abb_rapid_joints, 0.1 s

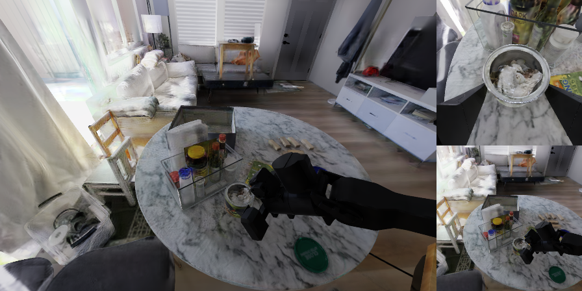R joints 15 126 103 -20 0 0, 579 153 110, 70 18 -69, 25 -97 0, 76. Camera 430 393 517, 60 -51 -62, -63 -78 3
MoveAbsJ [14.9,126.1,103.0,-20.3,0.2,0.0], vmax, fine, tool0;
g_MoveTo 75.9;

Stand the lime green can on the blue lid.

MoveAbsJ [12.6,122.1,100.8,-22.2,0.0,-0.3], vmax, fine, tool0;
g_MoveTo 60.2;
